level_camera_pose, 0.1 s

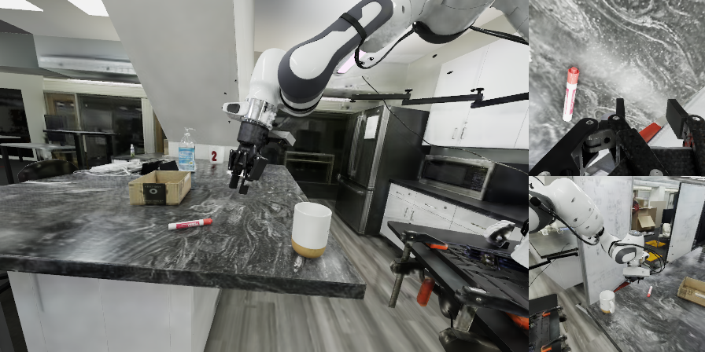R -58 130 447, -20 97 -13, 64 3 -77, 43. Camera 273, 2 21 98, 100 -8 0
R485533362480597487564503423043

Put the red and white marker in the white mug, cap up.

R465539369473595483553500415042
